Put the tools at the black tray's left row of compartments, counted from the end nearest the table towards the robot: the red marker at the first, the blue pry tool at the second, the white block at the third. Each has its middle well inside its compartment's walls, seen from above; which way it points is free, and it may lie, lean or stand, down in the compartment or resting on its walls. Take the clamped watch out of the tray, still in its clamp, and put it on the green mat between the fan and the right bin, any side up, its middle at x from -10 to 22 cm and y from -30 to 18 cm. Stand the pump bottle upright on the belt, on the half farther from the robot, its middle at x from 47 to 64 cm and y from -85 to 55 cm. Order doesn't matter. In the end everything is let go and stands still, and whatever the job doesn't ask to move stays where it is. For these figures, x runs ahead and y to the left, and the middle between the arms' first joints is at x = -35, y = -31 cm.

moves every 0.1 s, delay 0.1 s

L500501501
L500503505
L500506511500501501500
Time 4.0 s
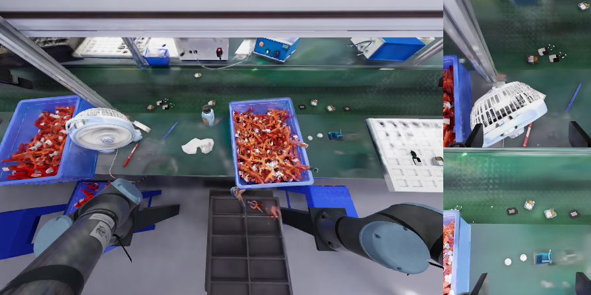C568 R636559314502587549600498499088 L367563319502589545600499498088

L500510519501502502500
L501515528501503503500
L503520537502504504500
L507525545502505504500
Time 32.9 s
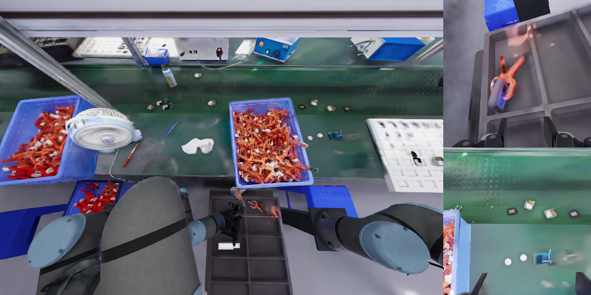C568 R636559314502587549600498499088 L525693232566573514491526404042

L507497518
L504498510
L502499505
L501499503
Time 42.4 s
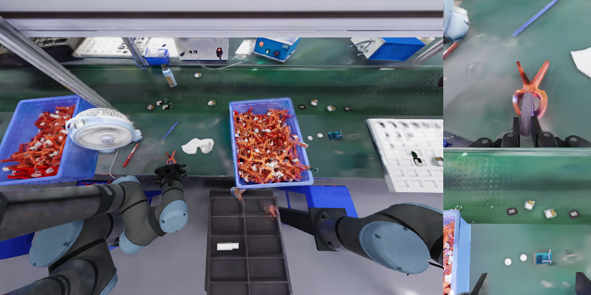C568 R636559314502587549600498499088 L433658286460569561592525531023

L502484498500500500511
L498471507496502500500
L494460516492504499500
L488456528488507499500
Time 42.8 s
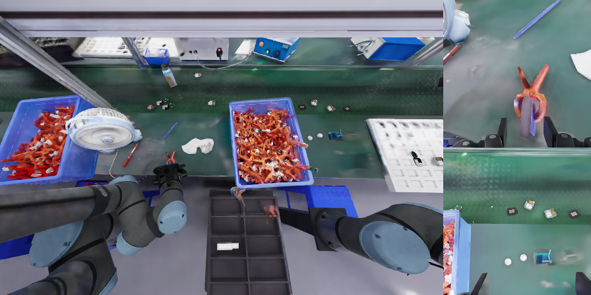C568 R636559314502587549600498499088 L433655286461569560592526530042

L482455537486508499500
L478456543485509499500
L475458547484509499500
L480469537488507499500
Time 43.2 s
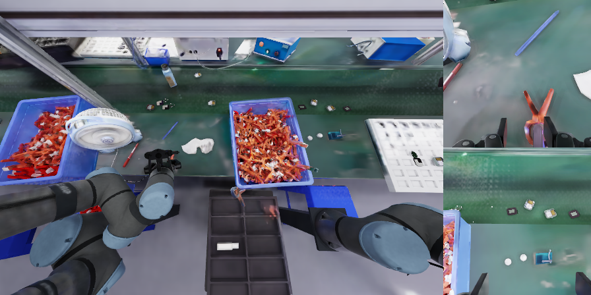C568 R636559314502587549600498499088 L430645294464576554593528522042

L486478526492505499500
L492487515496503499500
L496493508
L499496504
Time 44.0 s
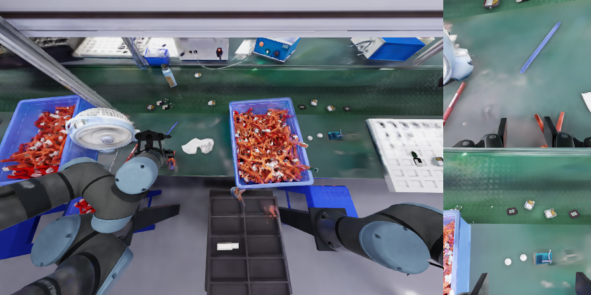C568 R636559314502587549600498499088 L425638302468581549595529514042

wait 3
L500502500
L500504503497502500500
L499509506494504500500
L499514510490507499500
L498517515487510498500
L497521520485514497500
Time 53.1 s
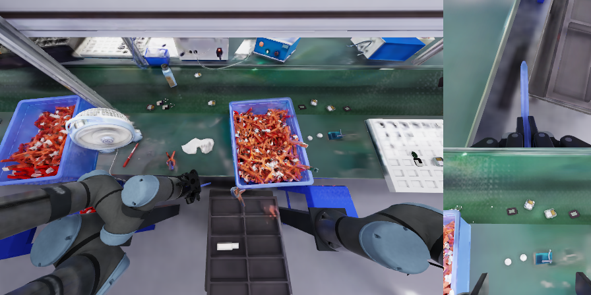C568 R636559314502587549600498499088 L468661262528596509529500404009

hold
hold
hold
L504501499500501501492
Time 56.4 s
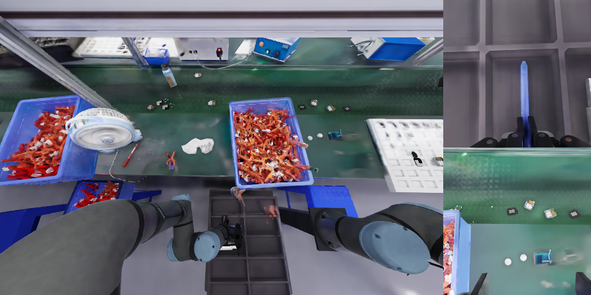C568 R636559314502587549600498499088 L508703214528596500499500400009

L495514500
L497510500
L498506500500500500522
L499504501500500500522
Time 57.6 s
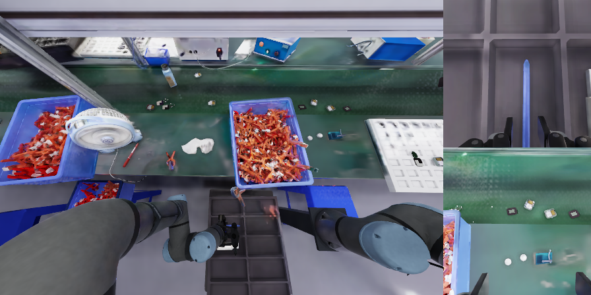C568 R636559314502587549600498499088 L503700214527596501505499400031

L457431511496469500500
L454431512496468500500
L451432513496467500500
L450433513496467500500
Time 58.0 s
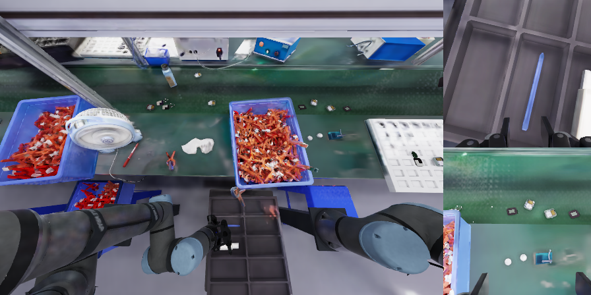C568 R636559314502587549600498499088 L495686217527596504526497403036

L448434513496467500500
L447434513496467500500
L446435513496467500500
L446436513496467500500
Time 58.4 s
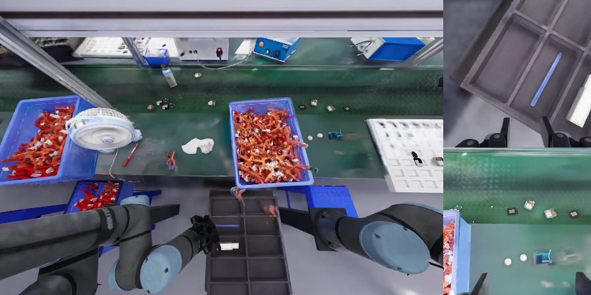C568 R636559314502587549600498499088 L482667220525596508554493416036

L445436513496467500500
L445437513496467500500
L458453510497475500500
L470468506498483500500
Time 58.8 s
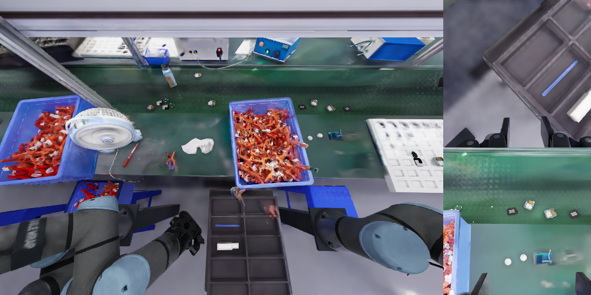C568 R636559314502587549600498499088 L470652224522597512575491434036

L482483503498490500500
L491492501499495500500
L495496501
L498498500
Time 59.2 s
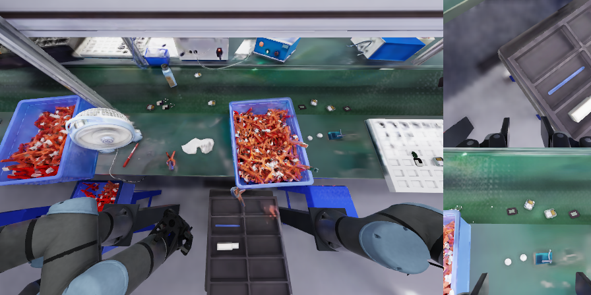C568 R636559314502587549600498499088 L464646225521597513581490443036

hold
hold
hold
hold
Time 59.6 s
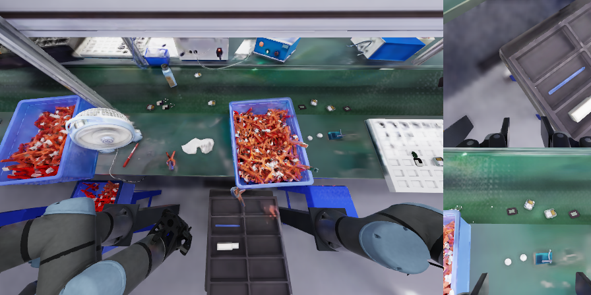C568 R636559314502587549600498499088 L463645225521597512582490444036

hold
L500501503500498500500
L499502510499493500500
L497502522498485500500
L494503537497475500500
L490504552496464500500
L484506566495453500500
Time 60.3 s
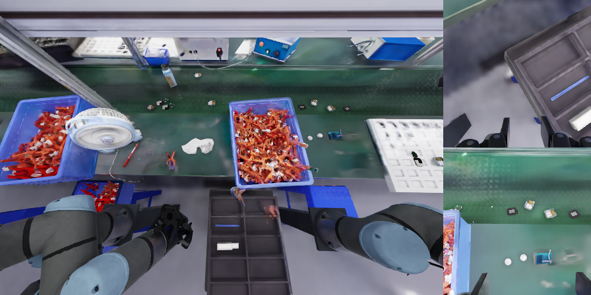C568 R636559314502587549600498499088 L463646228520597513586489450036

L476507579494443499500
L467507589494434499500
L456507596494427498500
L444508599494420498500
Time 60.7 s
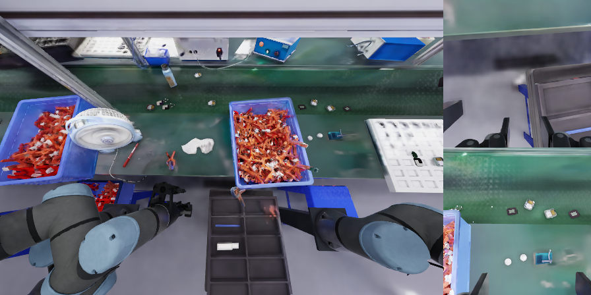C568 R636559314502587549600498499088 L458647247513598516599487496036

L432508599494415497500
L420509595494411497500
L409509589494408497500
L400509581495406497500
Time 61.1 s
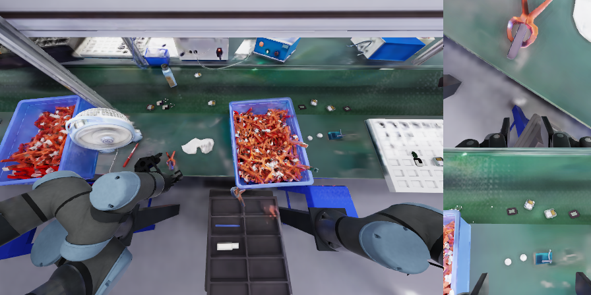C568 R636559314502587549600498499088 L443649271504598517578487561036

L393508570496406497500
L389508558497406497500
L387508546497408497500
L388507534498412497500
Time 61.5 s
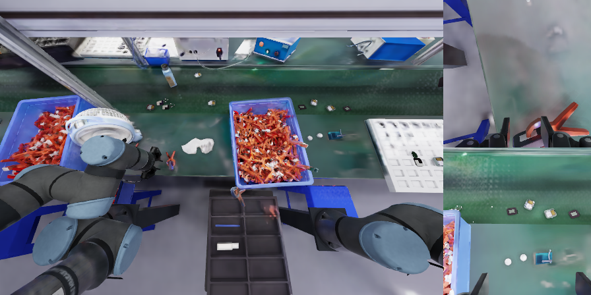C568 R636559314502587549600498499088 L419652290494599512511489599036

L392507522498416498500
L399506512498422498500
L408505504498429499500
L419505498499437499500
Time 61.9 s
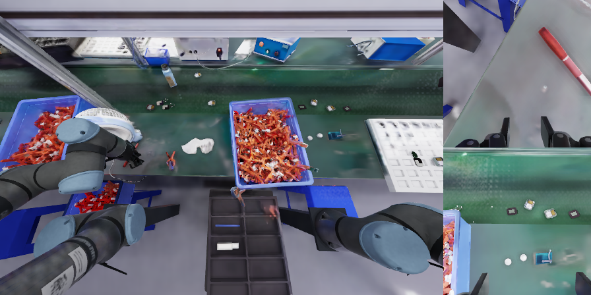C568 R636559314502587549600498499088 L396653296491599505450491586036

L432504495499447500500
L446503493499457500500
L461502494499469500500
L475501496500480500500
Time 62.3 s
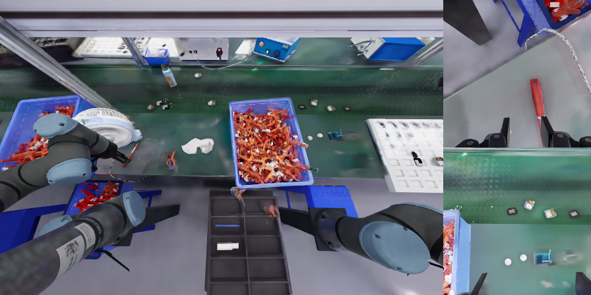C568 R636559314502587549600498499088 L376654296490600499412492547036

L486500497500489500500
L492500499500494500500
L496500499
hold
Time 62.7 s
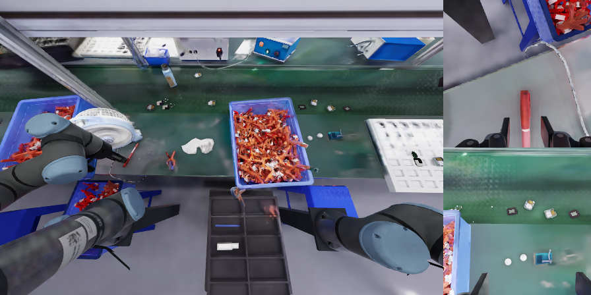C568 R636559314502587549600498499088 L371655295490600498407492536036

hold
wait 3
L499506500
L498511500
L497517500
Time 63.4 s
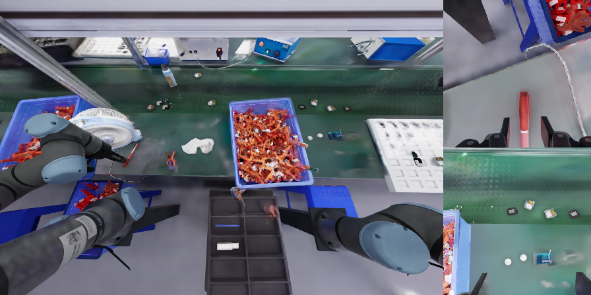C568 R636559314502587549600498499088 L371655295491600497407492535036

L497518499
L497521499
L498522499
L498523499
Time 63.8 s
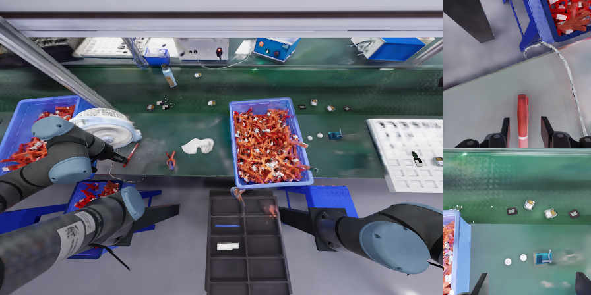C568 R636559314502587549600498499088 L370659295490600497407492535036

L499519499
L499515499500501500493
L500511499500501500493
L500507499500501500464
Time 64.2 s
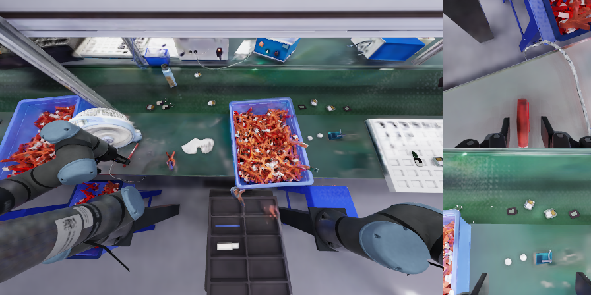C568 R636559314502587549600498499088 L369664295490600497407492535036

L501504499500501500464
L501502499500501500468
L501500499500501500471
L501499500500500500479
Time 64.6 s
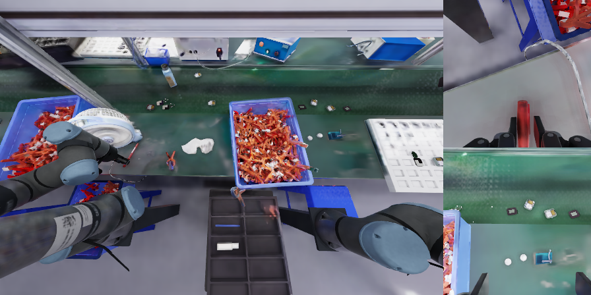C568 R636559314502587549600498499088 L369665295490600497407492535022

L500498500500500500487
L500497500500500500487
L500497500500500500487
L506492498
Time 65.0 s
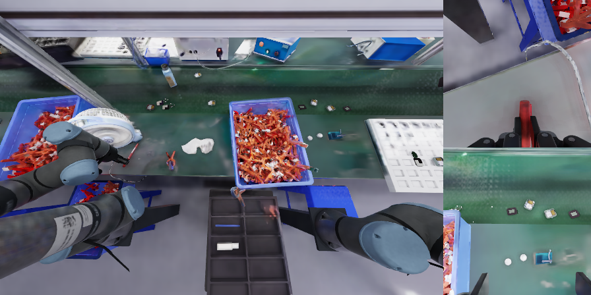C568 R636559314502587549600498499088 L369665295490600497407492535013

L512488495
L524476491500508501490
L535466489499516501490
L544458488499524501490
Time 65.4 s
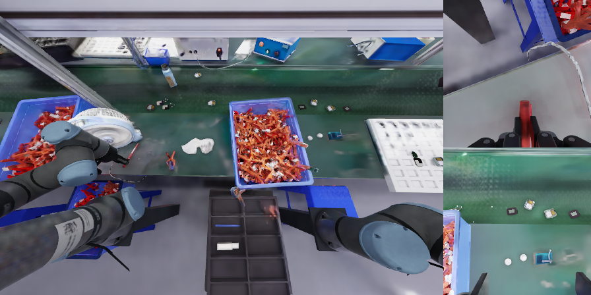C568 R636559314502587549600498499088 L372662293490599497407492537013

L550453487499529501490
L553451487499532501490
L555450487499533502490
L556449488499533502490
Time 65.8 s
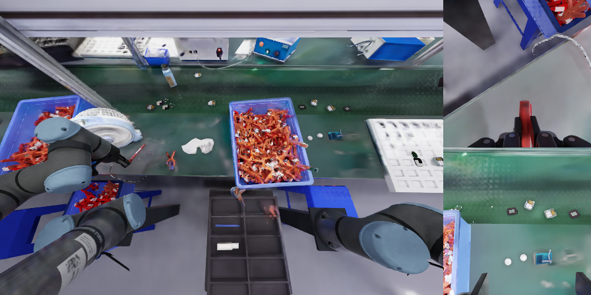C568 R636559314502587549600498499088 L382653291489599498416492554013

L557449488499533502490
L543461491499525501490
L530473493500517501490
L517485496500510500490
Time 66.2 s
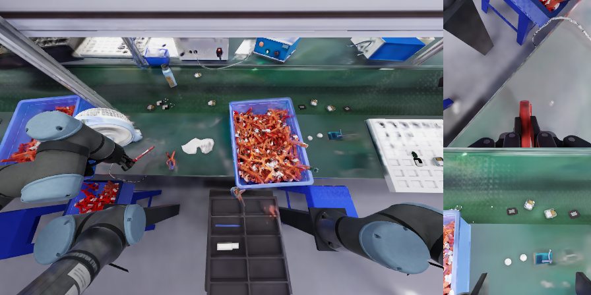C568 R636559314502587549600498499088 L395641288488599500433491574013

L508492498500505500490
L504496499
L502498500
L501498500
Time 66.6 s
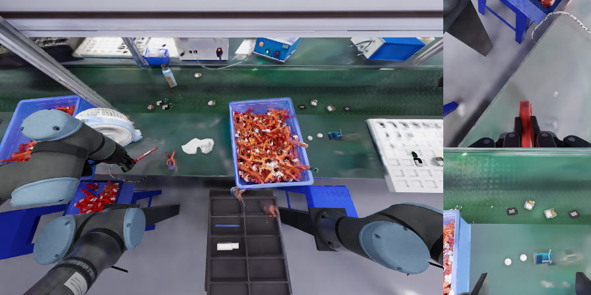C568 R636559314502587549600498499088 L399637287487599501440491579013

hold
hold
hold
hold
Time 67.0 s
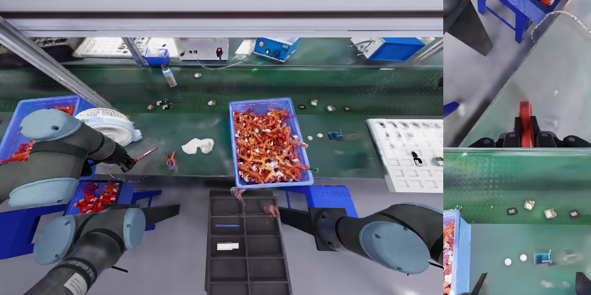C568 R636559314502587549600498499088 L399637287487599501440491580013

hold
L501501501500501500490
L505502502500505500490
L511503503500512501490
L519505504499520501490
L527507505499529501490
L536509506498537502490
L544511506498545502490
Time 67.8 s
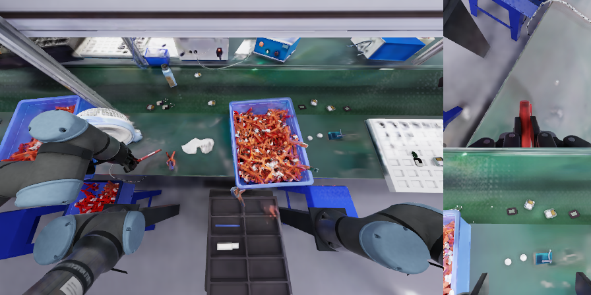C568 R636559314502587549600498499088 L403638288487599503453491588013

L553513504498552502490
L562516501498559503490
L570518496498565503490
L576520490497570504490
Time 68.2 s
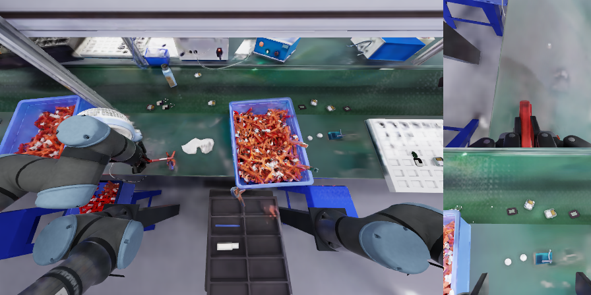C568 R636559314502587549600498499088 L413640289487599506486492599013

L582523482497574505490
L586525474498577506490
L589528465498579506490
L590529455499580506490
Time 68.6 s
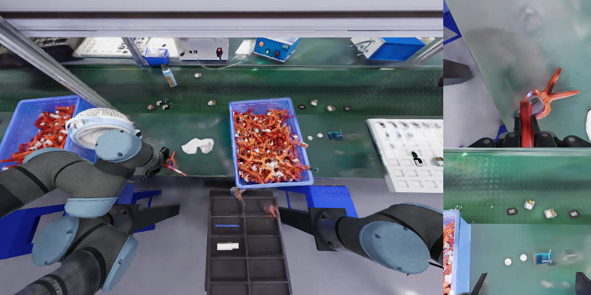C568 R636559314502587549600498499088 L431645287489599511544495590013

L589531446499581507490
L586532437500581507490
L581533429500580507490
L574534423501578507490
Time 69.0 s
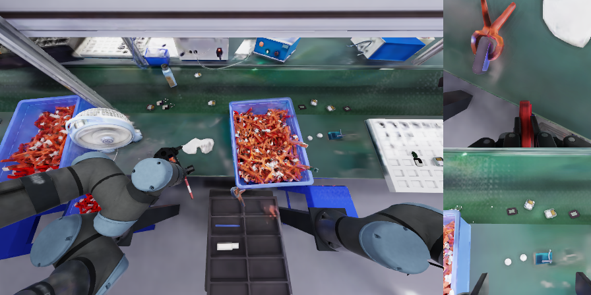C568 R636559314502587549600498499088 L453652276493598516590499543013

L566534418501575507490
L558533416502572507490
L550532416502568507490
L541530418502563506490
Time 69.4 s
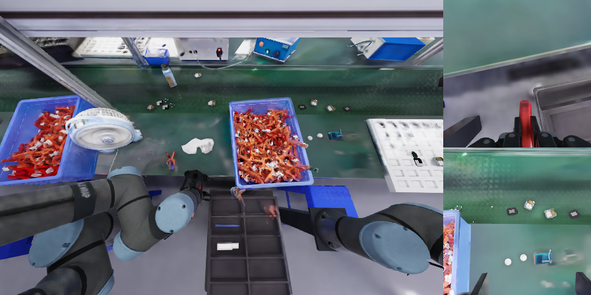C568 R636559314502587549600498499088 L472661256500598519596506473013

L533528423502556505490
L525525430502549505490
L519522439502542504490
L513518451502533503490
